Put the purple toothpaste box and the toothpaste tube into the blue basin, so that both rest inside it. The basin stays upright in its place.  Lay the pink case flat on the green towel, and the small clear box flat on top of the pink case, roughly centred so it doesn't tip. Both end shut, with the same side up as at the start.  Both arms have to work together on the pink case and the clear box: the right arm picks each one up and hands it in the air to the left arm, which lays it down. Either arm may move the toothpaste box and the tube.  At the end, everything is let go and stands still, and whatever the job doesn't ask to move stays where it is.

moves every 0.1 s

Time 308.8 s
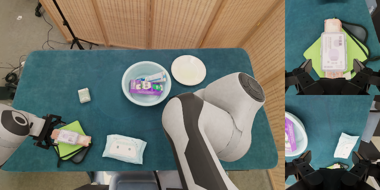C568 R518653283462593500500500400085e536549172 L401696278537593492478501402085e415549215

L494459499
L490457500
L488459501
L488469502
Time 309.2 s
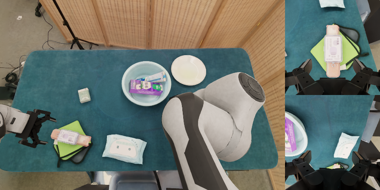C568 R518653283462593500500500400085e536549172 L397680278537593493478501402085e414547199

L490476501
L495489500
L499496499
L501501499
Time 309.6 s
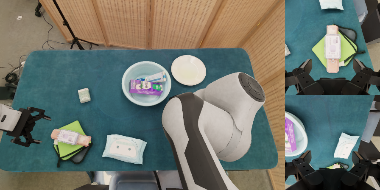C568 R518653283462593500500500400085e536549172 L395675278537593492478500402085e414547195

hold
hold
hold
hold
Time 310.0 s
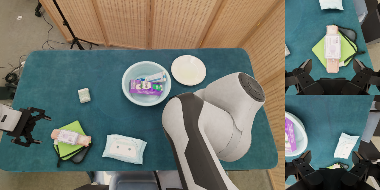C568 R518653283462593500500500400085e536549172 L395675278537593492478500402085e414547195

hold
hold
hold
hold
